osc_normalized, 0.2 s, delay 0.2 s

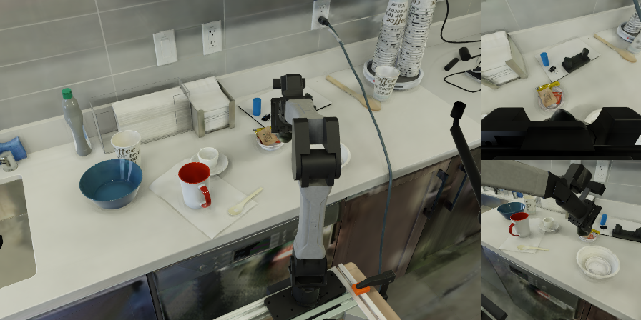R 438 -188 105, 68 -31 -66, -41 -91 -1, 45. Camera -475 401 921, 68 -33 -65, -44 -90 -1

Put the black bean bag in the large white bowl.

[-0.113, -0.129, -0.015, 0.008, 0.038, -0.095, -0.05]
